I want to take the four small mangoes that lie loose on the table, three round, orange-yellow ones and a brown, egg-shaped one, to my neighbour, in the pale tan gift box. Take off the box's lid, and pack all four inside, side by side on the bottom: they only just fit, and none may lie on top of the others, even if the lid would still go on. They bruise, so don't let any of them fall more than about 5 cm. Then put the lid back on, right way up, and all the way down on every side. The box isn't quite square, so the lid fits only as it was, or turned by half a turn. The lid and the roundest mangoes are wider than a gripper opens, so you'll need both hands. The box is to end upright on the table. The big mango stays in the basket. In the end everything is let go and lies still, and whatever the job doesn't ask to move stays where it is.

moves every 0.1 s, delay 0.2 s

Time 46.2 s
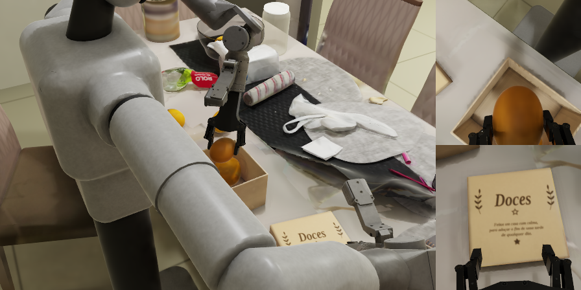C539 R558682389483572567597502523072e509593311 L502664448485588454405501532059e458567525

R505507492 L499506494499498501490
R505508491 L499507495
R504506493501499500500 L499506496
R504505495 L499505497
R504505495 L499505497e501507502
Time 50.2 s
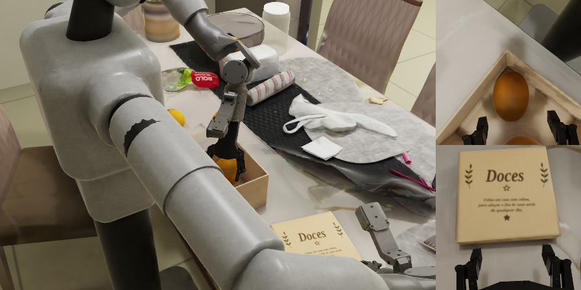C539 R563688382482571568597500526072e512597314 L501684447484587453405499530072e462584527

L484490533502489500500
L490494521501493500500
L490498521501492500500
L487501528502489500500
L485502535502487500500e454508516
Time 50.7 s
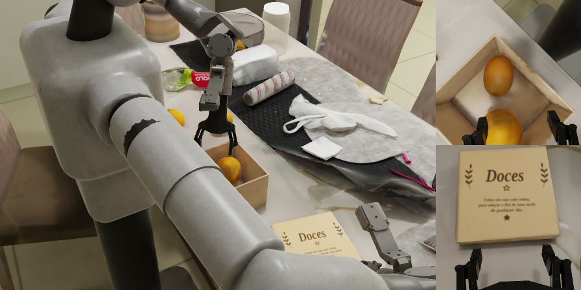C539 R563688382482571568597500526072e512597314 L496672457491587452402500518072e447579536

L490501522501492500500e469508510
L489502521501492500500
L486503528502490500500
L484503535502487500500
L490502522502492500500
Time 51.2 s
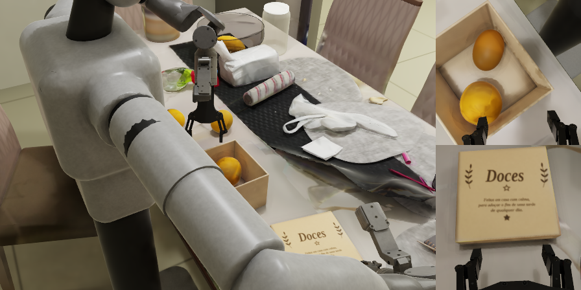C539 R563688382482571568597500526072e512597314 L490673471500589454400500500072e429581542

L490502522502491500500
L487503529502489500500e460515500
L484505534502487500500e452519498
L490503520500492500500
L489503519500492501500
